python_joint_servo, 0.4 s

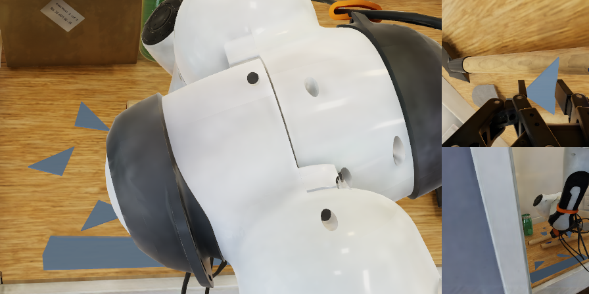R joints 25 48 -27 -100 -37 139 65, 671 -105 60, 9 -66 -75, 52 67 -53, 37. Camera 3 202 870, 62 -18 -77, -11 -98 14
arm.servo_j([0.441, 0.833, -0.474, -1.742, -0.646, 2.432, 1.142])
arm.gripper.move(0.037)

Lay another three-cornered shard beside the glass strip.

arm.servo_j([0.451, 0.843, -0.467, -1.716, -0.637, 2.411, 1.150])
arm.gripper.move(0.000)
